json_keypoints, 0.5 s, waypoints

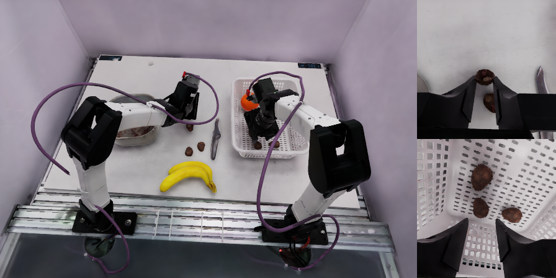R 308 -204 66, 27 8 -96, 32 -95 1, 46. L 432 63 59, 77 -11 -62, -16 -99 -3, 30. Camera -164 -49 821, 52 3 -85, 5 -100 -1
{"right": {"points": [275.3, -213.9, 180.9, 297.3, -173.1, 65.4, 318.6, -235.5, 66.2]}, "left": {"points": [339.3, 75.9, 134.3, 428.2, 38.7, 58.6, 436.2, 87.6, 60.2]}}

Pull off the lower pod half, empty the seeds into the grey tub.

{"right": {"points": [274.8, -214.6, 174.0, 296.6, -172.1, 59.1, 318.7, -234.8, 59.3]}, "left": {"points": [343.9, 72.9, 89.6, 440.0, 36.2, 23.2, 446.6, 84.1, 23.9]}}
